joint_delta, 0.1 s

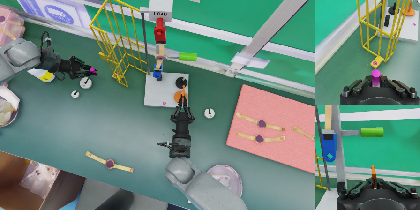R joints -11 32 -72 107 62 25 49, 564 -166 133, 95 20 -23, 21 -98 1, 8. L joints -24 -35 85 -76 -60 12 35, 569 226 100, 30 -57 -77, -88 -47 0, 17. Camera 295 -137 997, 23 7 -97, 28 -96 0

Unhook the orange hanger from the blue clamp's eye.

R499502499497501502497492 L500500500500500500500483
